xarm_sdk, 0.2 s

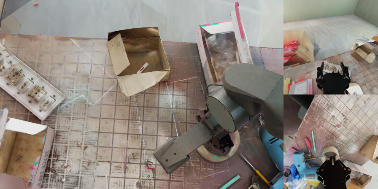R 348 -147 82, -2 2 -100, 79 62 -1, 5. L 471 333 212, 80 -23 -56, -26 -96 2, 70. Camera 149 -22 949, 31 3 -95, 9 -100 0
right.set_servo_cartesian([348.3, -147.5, 81.9, -179.7, -1.7, 128.2])
right.set_gripper_position(58)
left.set_servo_cartesian([471.3, 332.6, 212.5, 177.5, -56.1, -13.3])
left.set_gripper_position(850)

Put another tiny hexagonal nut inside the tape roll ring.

right.set_servo_cartesian([355.8, -166.6, 78.4, -179.9, -2.8, 131.3])
right.set_gripper_position(0)
